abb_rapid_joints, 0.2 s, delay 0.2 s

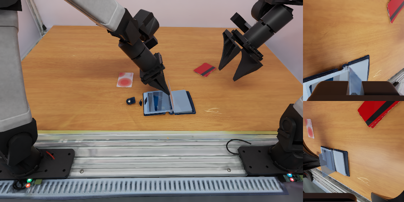R joints -3 96 66 -65 -35 -4, 232 -222 108, -4 57 -82, -1 -82 -57, 67. L joints -42 109 64 -18 28 -51, 214 -38 47, -2 -61 -79, 5 -79 61, 0. Camera -196 31 425, 70 -3 -71, -3 -100 2
T_ROB_R: MoveAbsJ [-2.6,95.5,66.1,-65.0,-34.8,-4.2], vmax, fine, tool0;
T_ROB_R: g_MoveTo 66.6;
T_ROB_L: MoveAbsJ [-42.4,108.5,63.5,-18.2,28.1,-51.4], vmax, fine, tool0;
T_ROB_L: g_MoveTo 0.0;

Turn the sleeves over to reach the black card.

T_ROB_R: MoveAbsJ [-2.0,96.1,67.7,-64.8,-34.5,-4.0], vmax, fine, tool0;
T_ROB_R: g_MoveTo 66.4;
T_ROB_L: MoveAbsJ [-47.9,116.0,77.2,-26.5,19.9,-55.0], vmax, fine, tool0;
